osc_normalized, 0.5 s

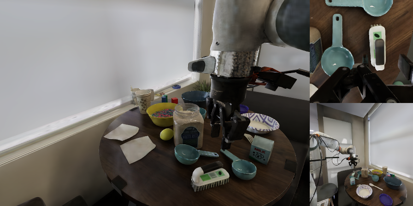R 426 286 142, 2 3 -100, -81 59 0, 50. Camera 293 622 393, 68 -62 -38, -70 -71 -8

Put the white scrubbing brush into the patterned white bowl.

[0.027, 0.103, -0.020, -0.011, 0.018, 0.059, -0.12]
